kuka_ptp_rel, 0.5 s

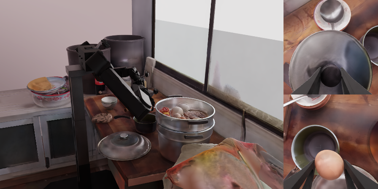R joints -38 42 73 -125 -56 -63 57, 358 -146 201, 43 20 -88, 21 -97 -12, 50. L joints 31 -39 -46 111 46 15 -71, 430 154 236, 44 -29 -85, -57 -82 -1, 34. Camera -326 -1710 923, 35 87 -34, 93 -37 0

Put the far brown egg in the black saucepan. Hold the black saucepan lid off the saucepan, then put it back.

R: PTP_REL {A1 8.15, A2 -6.50, A3 -8.61, A4 8.07, A5 -4.95, A6 3.77, A7 -6.87}
R: GRIP(46.0)
L: PTP_REL {A1 1.69, A2 -1.15, A3 -2.50, A4 0.21, A5 1.44, A6 1.56, A7 1.27}
L: GRIP(29.9)
